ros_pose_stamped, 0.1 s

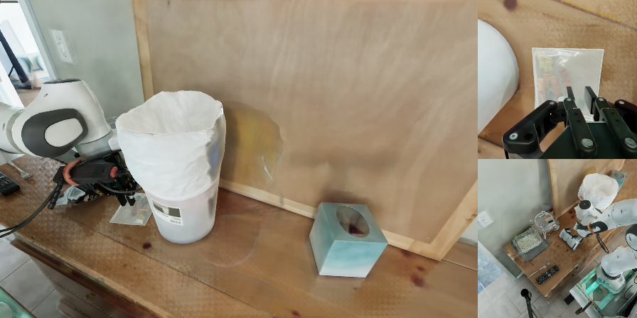R 378 -79 30, 6 -17 -98, -37 91 -18, 21. Camera 75 -559 525, 75 34 -56, 44 -90 5
pose: {position: {x: 0.3784, y: -0.0791, z: 0.0301}, orientation: {x: -0.192, y: 0.977, z: -0.089, w: 0.012}}
gripper: {position: 0.0213}

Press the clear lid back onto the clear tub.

pose: {position: {x: 0.3716, y: -0.0500, z: 0.1022}, orientation: {x: -0.195, y: 0.977, z: -0.089, w: 0.008}}
gripper: {position: 0.0219}
